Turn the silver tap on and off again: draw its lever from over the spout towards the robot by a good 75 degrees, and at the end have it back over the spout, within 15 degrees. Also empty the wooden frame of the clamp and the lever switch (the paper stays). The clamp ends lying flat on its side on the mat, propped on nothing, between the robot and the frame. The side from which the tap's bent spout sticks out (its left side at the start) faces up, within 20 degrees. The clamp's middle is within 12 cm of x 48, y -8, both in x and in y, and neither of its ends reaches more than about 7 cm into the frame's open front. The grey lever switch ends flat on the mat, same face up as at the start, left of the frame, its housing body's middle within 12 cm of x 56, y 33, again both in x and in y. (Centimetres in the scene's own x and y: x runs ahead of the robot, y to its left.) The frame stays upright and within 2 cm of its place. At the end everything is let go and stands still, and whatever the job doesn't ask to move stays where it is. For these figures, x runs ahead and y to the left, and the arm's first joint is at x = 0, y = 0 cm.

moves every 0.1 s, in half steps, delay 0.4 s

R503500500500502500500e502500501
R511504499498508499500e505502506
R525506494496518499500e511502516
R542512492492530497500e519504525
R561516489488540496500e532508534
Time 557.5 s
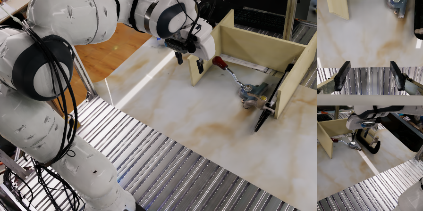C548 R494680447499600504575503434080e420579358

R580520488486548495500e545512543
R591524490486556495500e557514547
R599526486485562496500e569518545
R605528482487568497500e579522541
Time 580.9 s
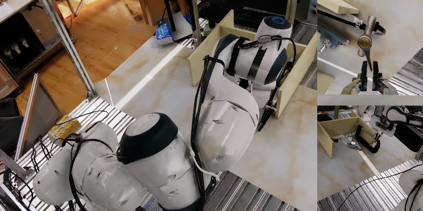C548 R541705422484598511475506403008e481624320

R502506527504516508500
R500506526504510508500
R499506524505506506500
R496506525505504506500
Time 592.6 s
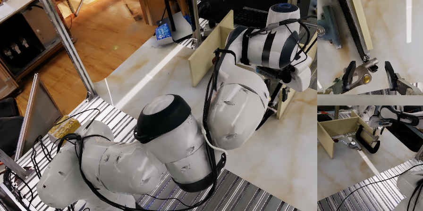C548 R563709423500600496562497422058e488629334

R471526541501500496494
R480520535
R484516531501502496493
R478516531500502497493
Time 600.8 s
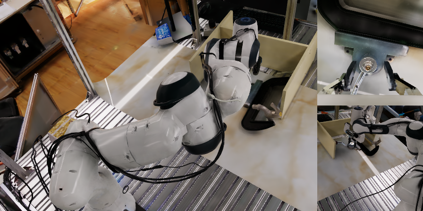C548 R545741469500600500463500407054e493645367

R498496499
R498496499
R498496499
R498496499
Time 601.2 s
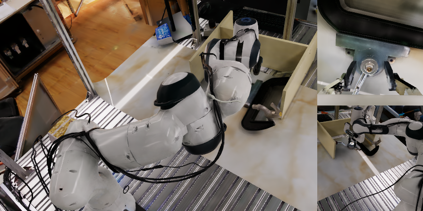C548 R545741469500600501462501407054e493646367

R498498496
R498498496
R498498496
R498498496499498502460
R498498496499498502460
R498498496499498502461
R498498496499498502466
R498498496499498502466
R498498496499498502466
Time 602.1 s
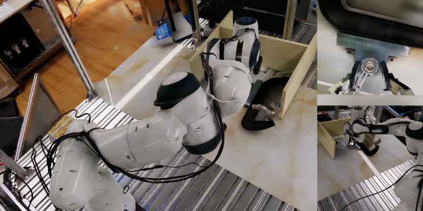C548 R545741469500600501462501407035e493646367

R498498496
R498498496
R498498496
R498498496
R498498496
R498498496
R498498496
R498498496
R498498496
R498498496
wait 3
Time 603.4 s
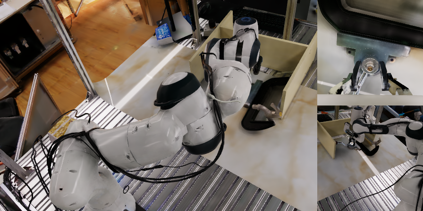C548 R545741469500600500463500407035e493646367

R498496499
R498492499
R498490499
R498486499
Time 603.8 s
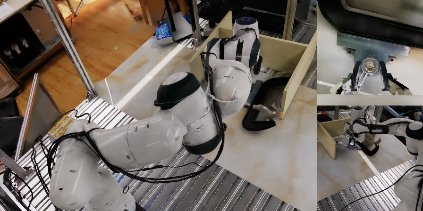C548 R545741469500600500464500407035e493646367

R500482500
R500478500
R502474501
R502470501
R503466502
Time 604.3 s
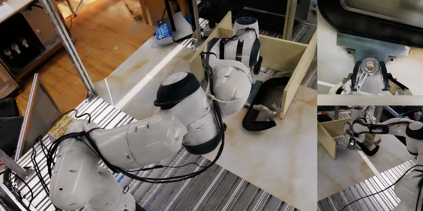C548 R545740468499600499464499407035e493646367

R505460504
R505456506504502495490
R507450508504502495490
R507444508505500494490
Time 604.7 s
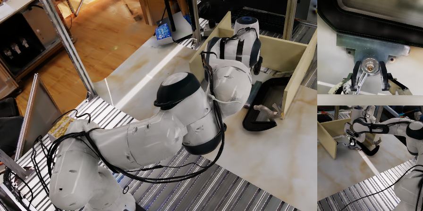C548 R544740467498600498463497407035e493646366

R508446509505500494490
R509448512506500492490
R510450513506500492490
R510450513506500492490
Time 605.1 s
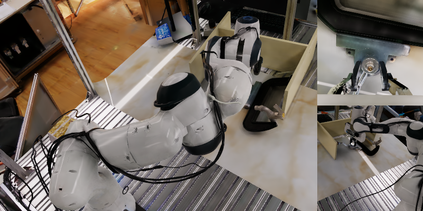C548 R544739466497600497463496407035e493645366

R510452513506500492490
R510452513506500492490
R510454513506500492490
R507468513505502494490
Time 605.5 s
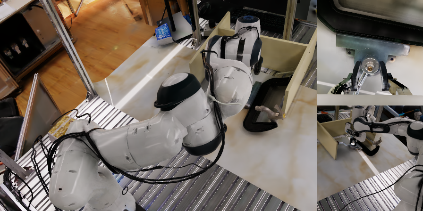C548 R544739466496600497463496407035e493645365

R495496509
R495524504
R494536501
R495534504502504504490
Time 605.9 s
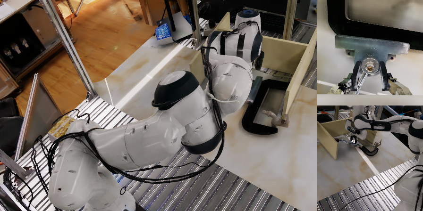C548 R546730467500600499464499407035e492642365

R498522506
R501508508
R503500510
R504496511
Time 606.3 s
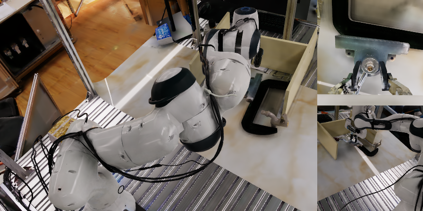C548 R545732467501600499464499407035e492640364

R504496511
R504496508
R502498507
R502500504
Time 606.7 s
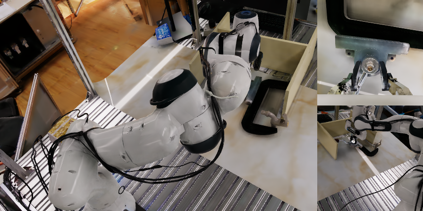C548 R545733467500600499463499407035e492641364

hold
hold
hold
hold
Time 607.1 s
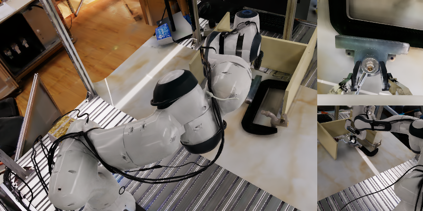C548 R545733468499600501463500407035e492641364

hold
hold
hold
hold
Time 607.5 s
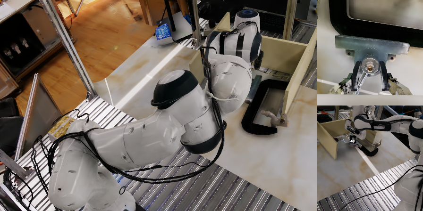C548 R545733468499600501462500407035e492642365

R505478491
R508454483
R512426474
R517404465
R508392440500494497490
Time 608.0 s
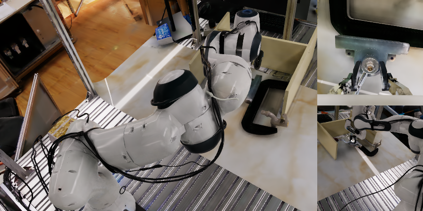C548 R545733468499600500463500407035e492641365

R497388419498490499490
R465408395497480500490
R435430374497472500490
R409452359494466501490
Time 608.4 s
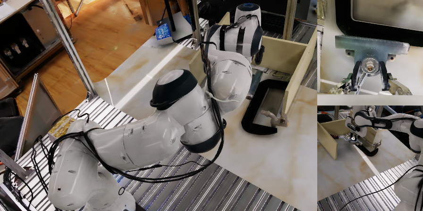C548 R547723468499600501463501407035e492639362

R392468349494462501490
R378476350496460502490
R370478354497460500490
R355482381499464502490
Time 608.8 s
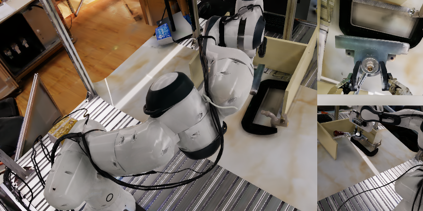C548 R544710457501600502474502403035e490631350

R342486406497466500490
R334494453496474502490
R332500492496480502490
R342506532496490502490
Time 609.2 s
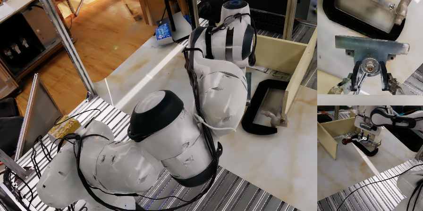C548 R528705439500600501494501400035e484624331

R352510555
R361510569
R366510576494504501490
R371508580494506501490
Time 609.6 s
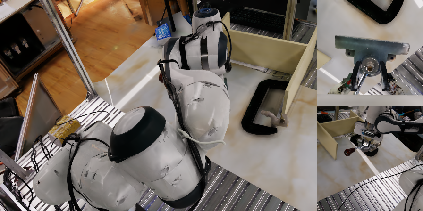C548 R505704437500600502509502400035e479619323

R373508579494506501490
R379512578496508502490
R387516577496508502490
R405528584496510499490
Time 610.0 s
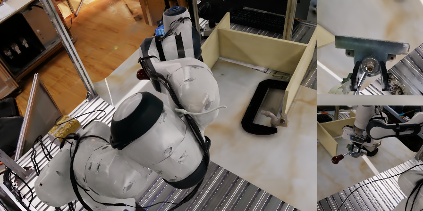C548 R484705450500600502511502401035e481617333

R419538592496510499490
R440552600496510499490
R457562605497508500490
R471568606498508499490e462496638
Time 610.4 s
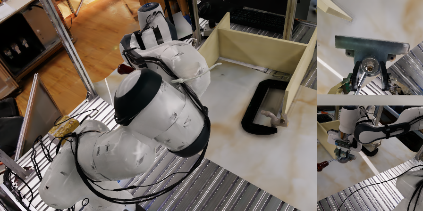C548 R464706463500600502511502401035e482615349

R481570607498508499490e460504631
R486568603500510497490
R489562600500510497490
R491560584500510497490
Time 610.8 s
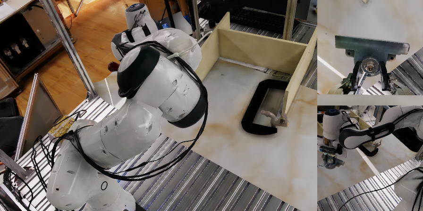C548 R452715479499600500511501401035e480617368

R495564569500508500490
R501572544500508503490
R509578527502508504490e491530541
R517570513502508504490e493520525
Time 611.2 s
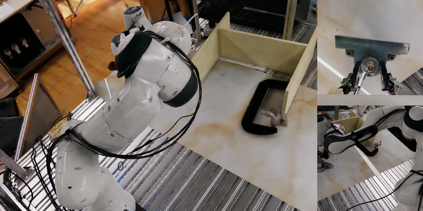C548 R448725493501600500511499401035e476621385

R521556506503508502490
R522534501502506501490
R519518502502506501490
R519510502503506500490
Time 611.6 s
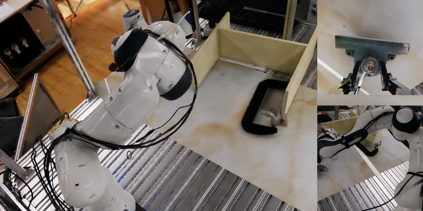C548 R445735499500600499510499401035e474625394

R518508503e488482503
R517508501e488482503
R518506499
R518500496
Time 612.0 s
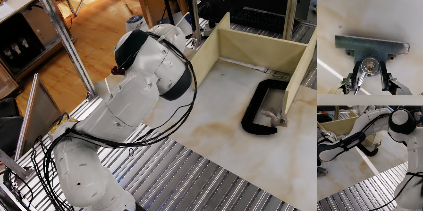C548 R446739499500600499509499400035e473627396

R520498493
R520498490
R516498489
R510498490
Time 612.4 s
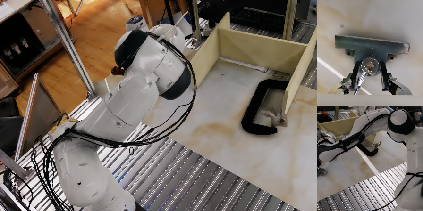C548 R445741500500600500509500400035e473627397

R502498491
R496498492
R493498492
R494498495
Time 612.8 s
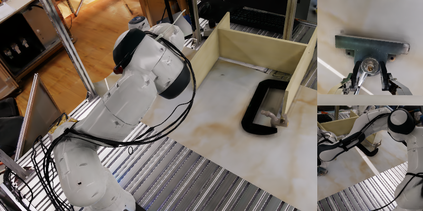C548 R448741500500600500506500400035e472626396

R495498496
hold
hold
hold
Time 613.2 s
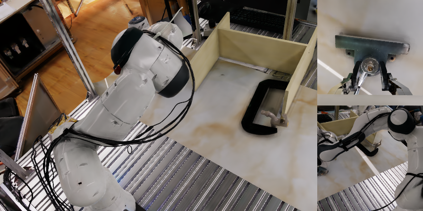C548 R448740499501600500507500400035e471625396

hold
R500498500500498503522
R500498500500498503522
R500498500500500503518
R502506497
R502512494
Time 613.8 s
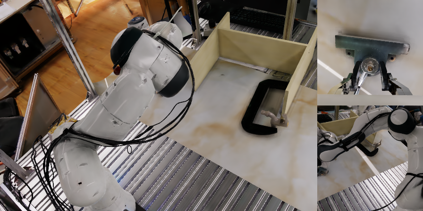C548 R448740499501600500507500400037e471624396

R500514493
R499514494
R497484498
R497456500
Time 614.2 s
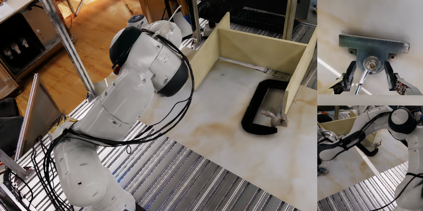C548 R448739500500600501507501400055e471624396

R497412500
R502376497498498499500
R528360474499490494505e476412443
R553360450497482490505e475404425
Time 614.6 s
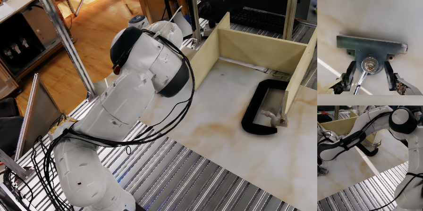C548 R448738499499600500507500400055e471623394

R583394415496472489500
R603428390494466488500
R615458374493462490500
R617474368493458492500
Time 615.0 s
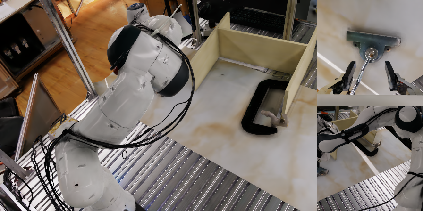C548 R449721499496600501511501401060e472617388

R619478372493456492500
R623478380495456494500
R631478392495456491500
R640480403497454488500
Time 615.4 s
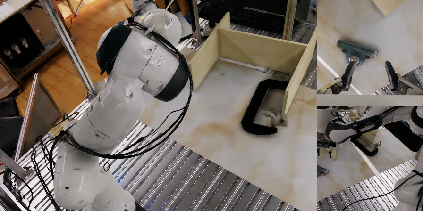C548 R465712483500600497530498405060e472608373

R649486418497454485500
R656490428497454485500
R660494439495454486500
R666498451495456486500
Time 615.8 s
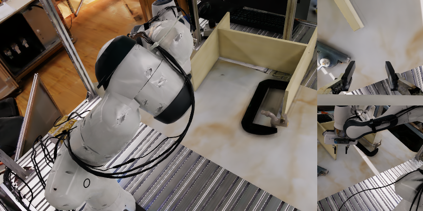C548 R483710465499600495551496414060e474605357

R671502462497458488500
R669508471497460490500
R662522486499464494500
R660536499499468494500
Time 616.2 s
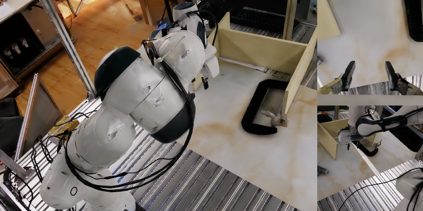C548 R505710452505600493570492429060e475606348

R651556520500476497500
R642572539500482497500e576616546
R612570548500488497500
R585562550500492500500
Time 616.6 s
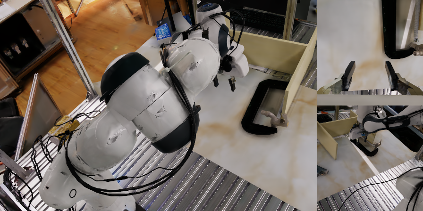C548 R528711444510599492582487444060e478610346

R559546541
R548530529
R540516521498500493500
R533510516498500493500
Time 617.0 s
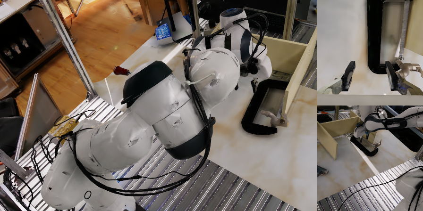C548 R544719447510599494586488451060e485619349

R527510514496500492500
R524510511498500493500
R524510511498500493500
R524510511496500495500
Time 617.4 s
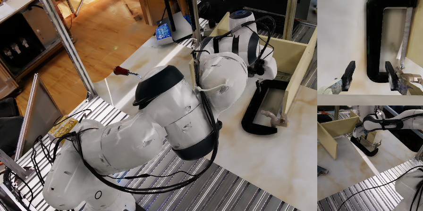C548 R547722449509599495587490452060e488625351

R524510511496500495500
R519512512
R511510511
R505508506
hold
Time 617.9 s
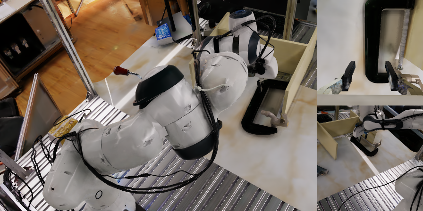C548 R548722449511599494587488452060e488625352

hold
R500494497
R497494498
R497494498
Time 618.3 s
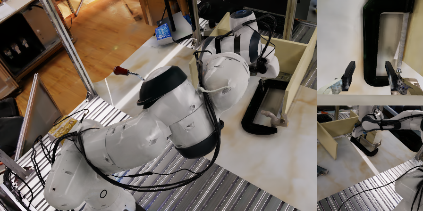C548 R550724451511599493587487452060e489628354

R497494498
R497494498
R497494498
R497494498
R496496495
R496496495
R496498495
R496498495
R500518493
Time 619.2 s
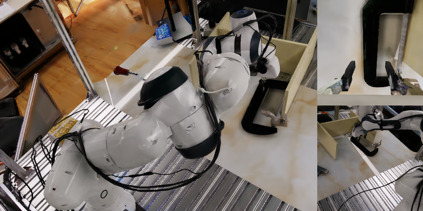C548 R550724451511599493587487452060e489628354

R503538492
R509562492500502497505
R512578494501502498505
R509568505
R507568513
R507562518
R507556520
R510552520
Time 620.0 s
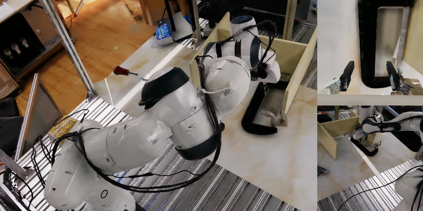C548 R551730447513599491586485451064e490629354

R510548520
R513546520
R511540521
R513540523
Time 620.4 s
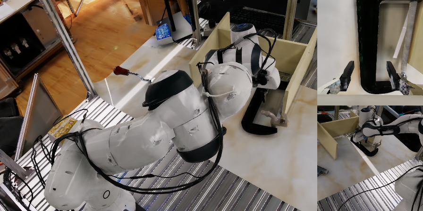C548 R551736447512599491586485451064e491632354

R513540523
R513538523
R511536521
R511532521
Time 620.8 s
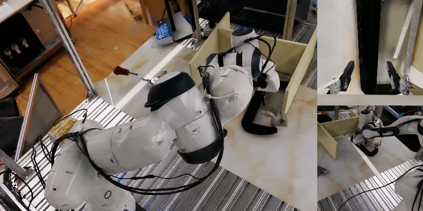C548 R551739446512599491586485451064e491634354

R511530521
R511528521
R511526521
R511526521
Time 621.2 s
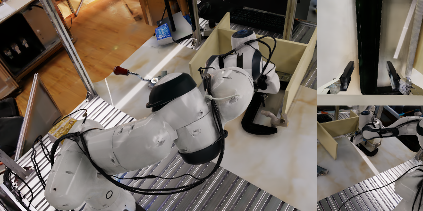C548 R551741446512599491586485451064e491635354

R510526523
R508524519
R505518514
R504508508
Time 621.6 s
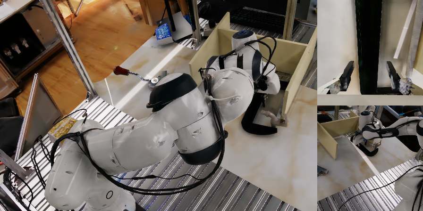C548 R552742447512599492586485451064e492636355

hold
R502494497
R501492496
R498492496
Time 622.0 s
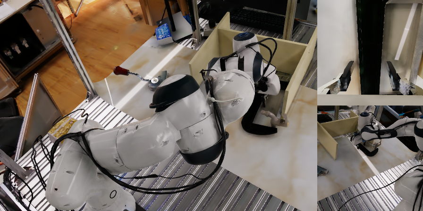C548 R552745449512599493586487451064e492638356

R497492498
R497492498
R496492495
R496494495
